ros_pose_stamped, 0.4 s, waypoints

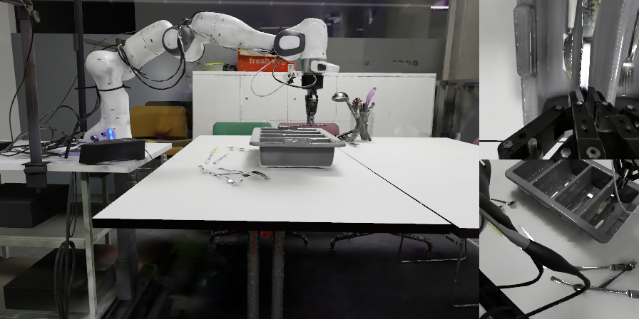R 777 -184 163, -1 -2 -100, -2 100 -2, 10. Camera 607 -1456 266, -6 98 -18, 100 6 0
pose: {position: {x: 0.7770, y: -0.1841, z: 0.1632}, orientation: {x: 0.010, y: -1.000, z: 0.009, w: 0.005}}
gripper: {position: 0.0102}

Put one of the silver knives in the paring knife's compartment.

pose: {position: {x: 0.7847, y: -0.1818, z: 0.1451}, orientation: {x: 0.007, y: -1.000, z: 0.002, w: -0.002}}
gripper: {position: 0.0004}
